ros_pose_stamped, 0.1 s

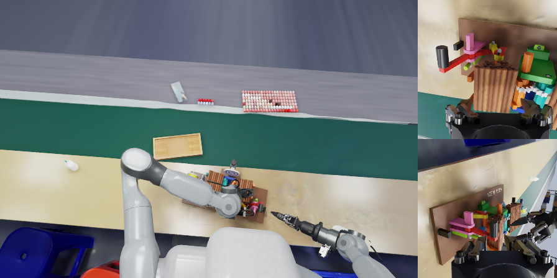R 253 -248 191, 40 78 -49, 8 50 86, 34. L 359 -103 161, 39 -29 -87, 8 96 -28, 88. Camera 69 37 1256, 44 2 -90, 8 -100 1
right_pose: {position: {x: 0.2532, y: -0.2485, z: 0.1906}, orientation: {x: 0.138, y: 0.851, z: 0.483, w: 0.157}}
right_gripper: {position: 0.0340}
left_pose: {position: {x: 0.3592, y: -0.1032, z: 0.1613}, orientation: {x: 0.010, y: 0.968, z: -0.147, w: 0.205}}
left_gripper: {position: 0.0877}

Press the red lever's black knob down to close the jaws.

right_pose: {position: {x: 0.2532, y: -0.2484, z: 0.1906}, orientation: {x: 0.138, y: 0.851, z: 0.482, w: 0.157}}
right_gripper: {position: 0.0346}
left_pose: {position: {x: 0.3583, y: -0.0941, z: 0.2098}, orientation: {x: -0.029, y: 0.971, z: -0.162, w: 0.172}}
left_gripper: {position: 0.0888}
